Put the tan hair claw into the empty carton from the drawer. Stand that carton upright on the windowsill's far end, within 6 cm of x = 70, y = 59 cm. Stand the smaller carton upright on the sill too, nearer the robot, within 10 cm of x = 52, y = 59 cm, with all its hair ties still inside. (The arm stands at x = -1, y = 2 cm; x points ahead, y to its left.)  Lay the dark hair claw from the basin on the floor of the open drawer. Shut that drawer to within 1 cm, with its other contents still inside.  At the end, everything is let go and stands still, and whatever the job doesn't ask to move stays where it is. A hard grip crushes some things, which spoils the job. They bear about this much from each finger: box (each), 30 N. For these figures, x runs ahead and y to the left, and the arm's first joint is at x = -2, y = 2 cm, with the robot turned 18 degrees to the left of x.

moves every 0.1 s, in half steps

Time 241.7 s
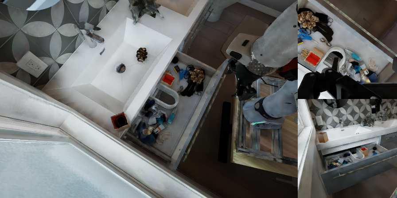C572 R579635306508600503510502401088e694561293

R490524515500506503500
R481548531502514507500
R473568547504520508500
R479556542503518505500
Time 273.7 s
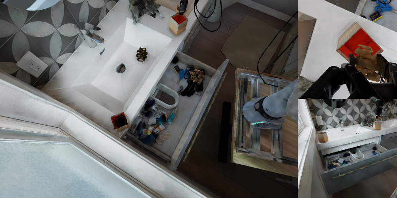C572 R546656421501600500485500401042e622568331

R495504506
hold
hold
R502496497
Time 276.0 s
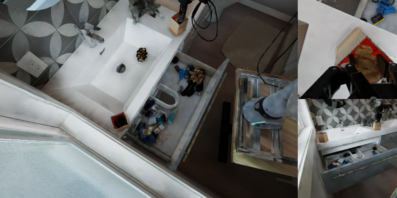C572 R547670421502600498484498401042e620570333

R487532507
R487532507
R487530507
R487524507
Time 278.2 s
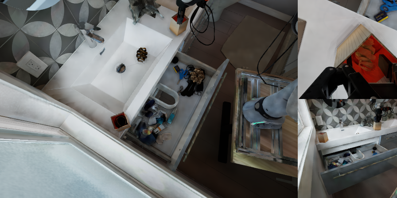C572 R546675422500600500484500401050e619571334

R500408500498498503500
R505384497496494505500
R514404498489484514500
R523438500483474522500
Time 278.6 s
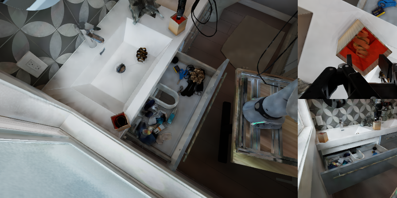C572 R544664423497600499486499401050e620570333

R530472504480466528500
R533494506479464529500
R530500504481462534500
R526502500483460535500
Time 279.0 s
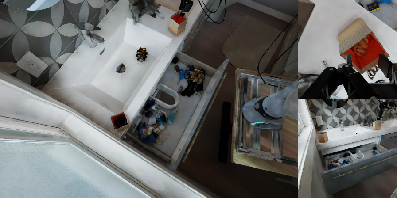C572 R547661425480597487505488401050e625569336

R521502499484460536539
R518502499486460537539
R517502501487462538536
R516500502489462540526
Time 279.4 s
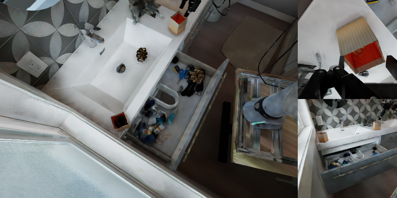C572 R550663425465591476526485405076e629570341

R518500504491462541517
R515498507491464544507
R514496508492464545500
R513496510494466546500
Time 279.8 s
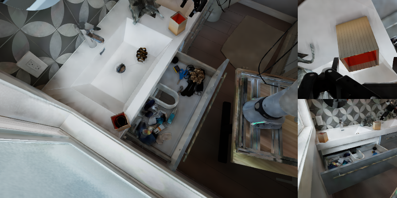C572 R552664426452581466543488411088e632573346

R508494509497474533500
R505494509498476534500
R505492507499474537500
R503490505499478530500
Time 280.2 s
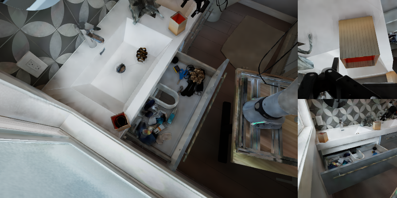C572 R553665427444572460553495415088e635575350

R505490507500486520500
R503488505499490512500
R500486500499492507500
R498484499501494506500
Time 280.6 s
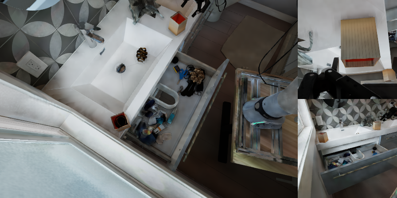C572 R554665428440568458557498418088e636577353

R500486497499494504500
R503488500
R504494501
R503500502
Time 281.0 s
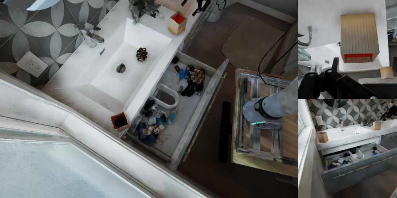C572 R554663427440567456558499419088e636577353

hold
hold
hold
hold
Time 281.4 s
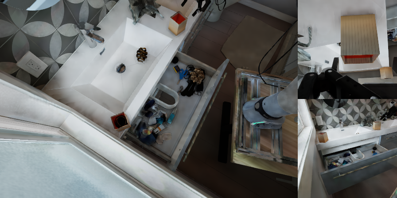C572 R554664428440567456559499419088e636578354

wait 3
R491506498500492500500
R480512497500482500500
R472524490501482498500
R469536488502486497500
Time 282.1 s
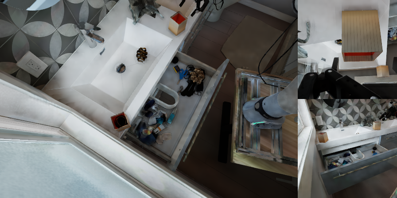C572 R551664426441565452563500422088e635580355

R472542483502490497500
R480540484504494495500
R484534488504496495500
R491524495507498495500
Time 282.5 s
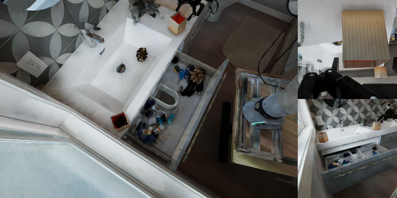C572 R547668424443564449565499424088e633583357

R492520497507500495500
R492520497507500495500
R492524494507500495500
R492526491504500495500
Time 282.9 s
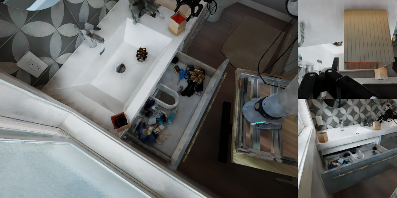C572 R545669423443565450566499425088e632583357

R491528488504500495500
R495524491505500497500
R498520493505500497500
R501516496505500497500
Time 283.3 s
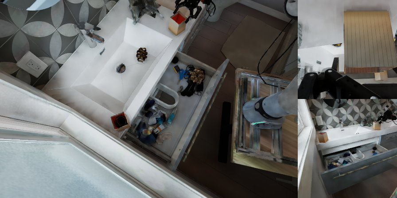C572 R544671422443565449566499425088e631583357

R501512498505502497500
R501512498505502497500
R501512498505502497500
R504510495
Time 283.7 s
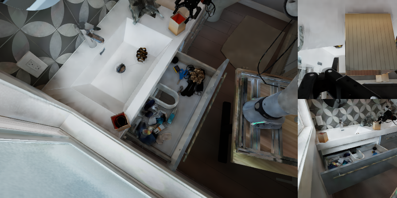C572 R544672422443565450565499424088e631583357

R504504495
R507500495
R507496498
R507494498
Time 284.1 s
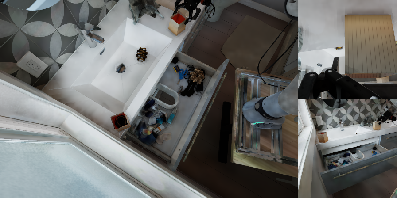C572 R544673422443566451565500424088e631583356

R507496498
R504498498
hold
hold
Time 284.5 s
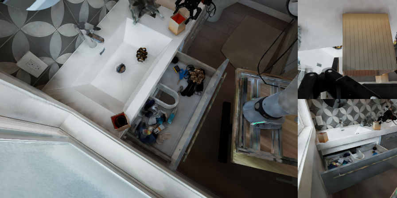C572 R545672422444567451565500424088e631582355

hold
hold
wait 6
R500500503500500500485
R500500503500500500485
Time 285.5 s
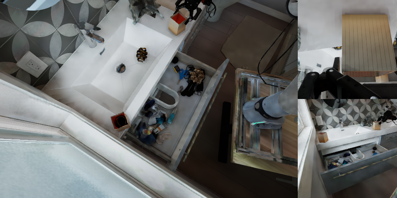C572 R545673421444567451565500424081e631582355

R499500502500500500488
hold
hold
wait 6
R495470496
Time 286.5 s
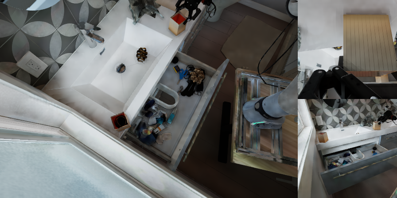C572 R545672422444567451565500424073e631582355

R492440491
R490412484
R490392474
R495416473
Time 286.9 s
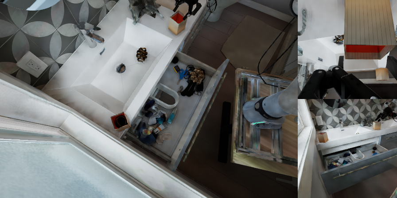C572 R542663421443567452566502424073e632579353

R502446478
R506476482494500498500
R508496483492500497500
R510502485492500497500
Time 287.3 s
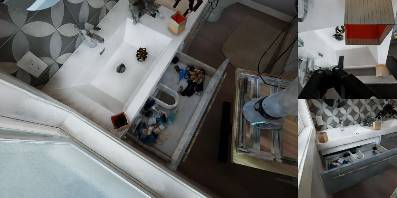C572 R542658420443567453566502424073e632577351

R508502486494500498500
R509500489
R506498492
R505496497
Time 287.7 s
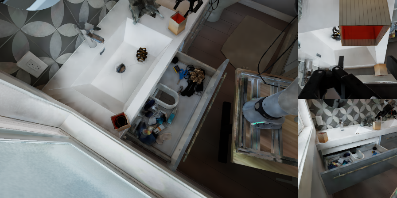C572 R542658419444567451566500425073e632577351

R504496498
R503496500
R501496498
R500496497
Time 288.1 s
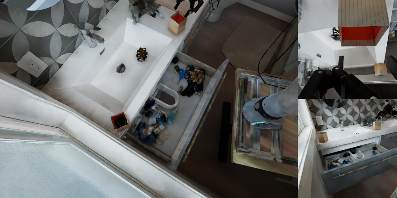C572 R543658419444567451565499424073e632577351

R500496497
R500496497
hold
hold
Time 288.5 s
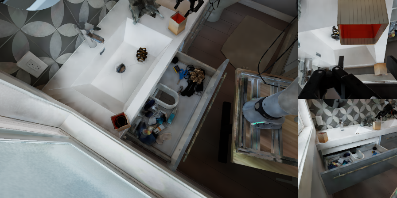C572 R543657419444567451566500424073e633577351

hold
hold
hold
R502510507500498500515
R504518514500498500515
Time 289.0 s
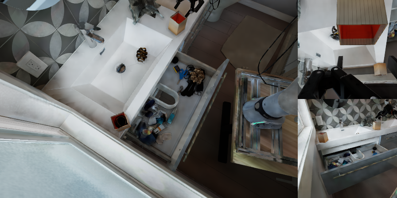C572 R543658419444567451566499425080e633577351

R507524521500496500513
R506532525
R501542524
R497550523
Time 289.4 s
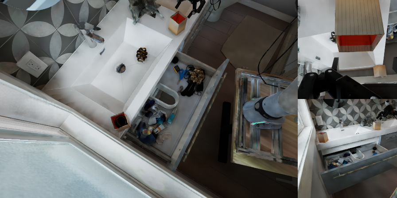C572 R545661420445567451565498424088e633578352

R494554521500494503500
R490552520503496502500
R488546521
R488534521505496504500
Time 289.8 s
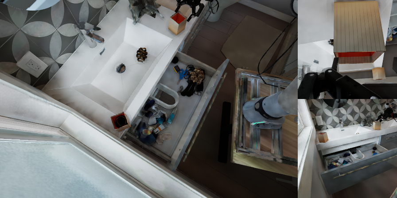C572 R546666420445567449566497425088e632580354

R487530520
R488536519
R488542519
R488546519
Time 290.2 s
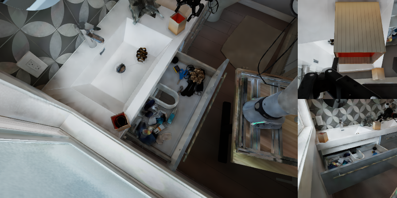C572 R546666420445567449567498426088e632580354

R488552519
R488552519
R488552519
R489552517
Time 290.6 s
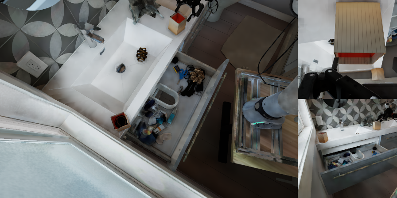C572 R546666420445567449567499426088e632580354

R489552517
R489552517
R489552517
R489552517
R489552517
R489552517
R489552517
R489552517
R489552517
R489552517
R500500500
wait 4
R499494502
R498486503
R495486509
R493490512
R491494518
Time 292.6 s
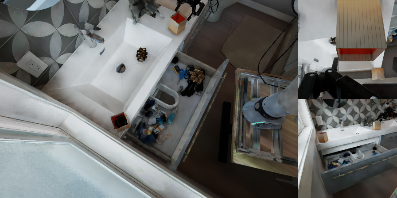C572 R546665420445567450567500426088e633579354

R490498520
R491500518
R492502517
R493504515
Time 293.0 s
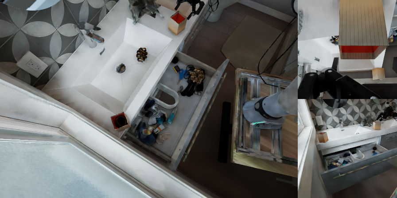C572 R545664421445567451567501426088e632580354

R492506514
R493506512
R493506512
R493506512
R494506511
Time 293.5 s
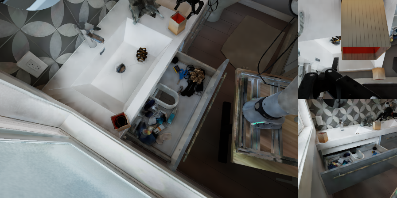C572 R545665422445567450567500426088e632581355

R497502508
R499500504
hold
hold
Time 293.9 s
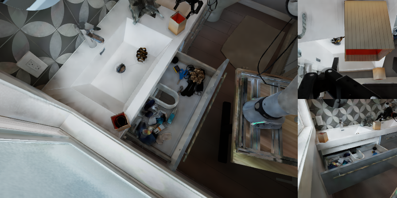C572 R544665423445567449568500426088e632582356

hold
hold
hold
hold
R501500496
R501500496
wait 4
R501506496
R501516496500502500500
R500522497
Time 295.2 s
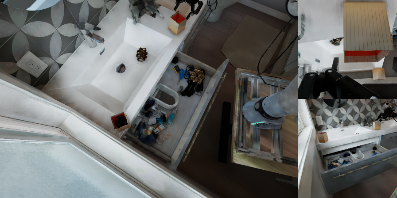C572 R545665423446567449568499426088e631582356

R500528500
R498528503
R495528506
R492526507
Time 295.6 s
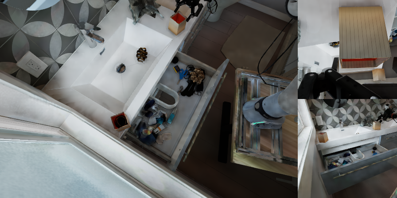C572 R546669422446567449567497426088e631582356

R492528507
R491530508
R493530509
R491526511
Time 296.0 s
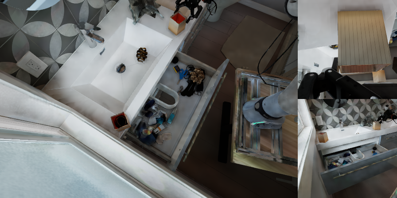C572 R546671421446567449567497426088e631583356

R491520511
R491516511
R491512511
R491512511
